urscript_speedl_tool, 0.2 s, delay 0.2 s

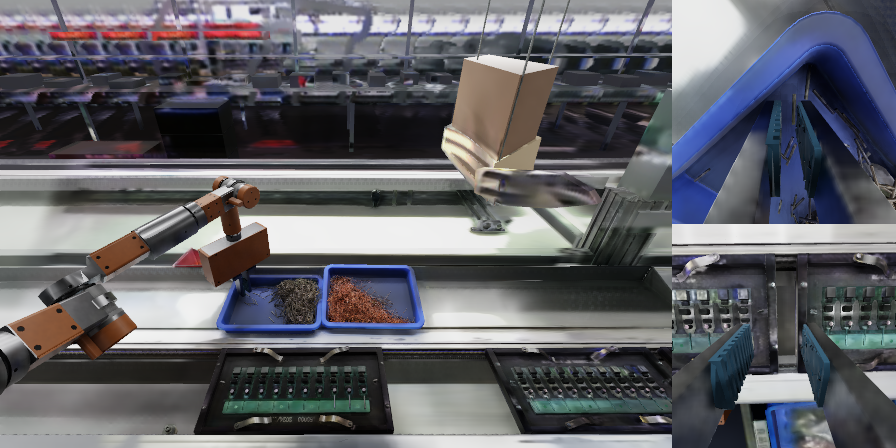R 680 496 347, 0 96 26, 100 0 1, 33. L -239 576 611, -1 100 1, 66 0 75, 9. Base. Camera 608, 0 53 85, 100 0 0

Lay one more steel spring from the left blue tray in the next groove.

speedl(in_tool([0.000, 0.000, 0.000, 0.00, 0.00, 0.00]), a=5) # right
rq_move(158) # right
speedl(in_tool([-0.007, 0.001, 0.008, -0.01, -0.01, 0.02]), a=5) # left
rq_move(231) # left
set_base([0.000, 0.000, 0.00])
